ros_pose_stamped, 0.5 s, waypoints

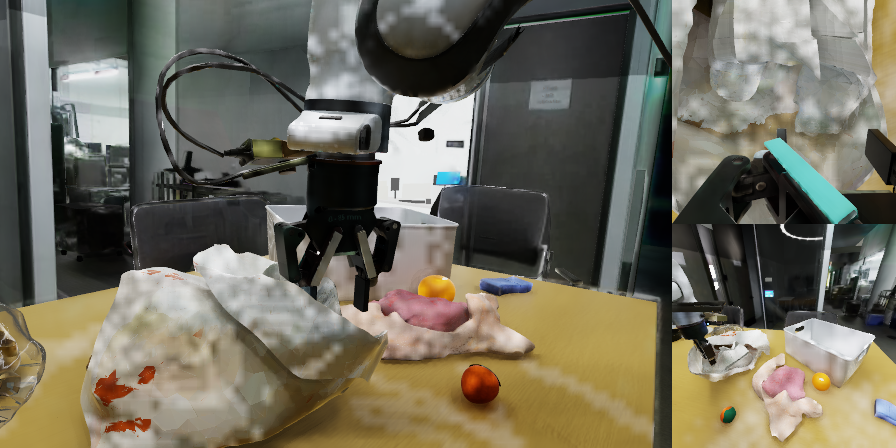R 414 134 128, 4 -4 -100, -30 -95 2, 61. Camera 84 489 294, 68 -72 -15, -72 -69 5
pose: {position: {x: 0.4139, y: 0.1338, z: 0.1283}, orientation: {x: 0.988, y: -0.152, z: 0.021, w: 0.015}}
gripper: {position: 0.0612}

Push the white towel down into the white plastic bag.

pose: {position: {x: 0.4214, y: 0.1226, z: 0.2174}, orientation: {x: 0.985, y: -0.155, z: 0.066, w: 0.035}}
gripper: {position: 0.0616}
